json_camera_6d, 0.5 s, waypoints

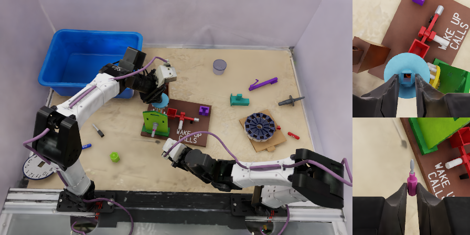R 3 121 926, -63 -35 69, 52 -85 4, 12. L -62 -76 946, 67 17 72, 27 85 -45, 22. Camera 963, 2 -47 -88
{"right": {"position": [0.003, 0.121, 0.926], "rotation": [-0.576, -0.388, -0.719, 0.519, -0.853, 0.044], "gripper": 0.012}, "left": {"position": [-0.062, -0.076, 0.946], "rotation": [0.693, -0.493, -0.526, 0.268, 0.853, -0.447], "gripper": 0.022}}

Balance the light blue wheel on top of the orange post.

{"right": {"position": [0.100, 0.160, 0.944], "rotation": [-0.852, -0.424, -0.308, 0.321, -0.887, 0.332], "gripper": 0.000}, "left": {"position": [-0.065, -0.072, 0.948], "rotation": [0.691, -0.495, -0.527, 0.272, 0.854, -0.444], "gripper": 0.007}}
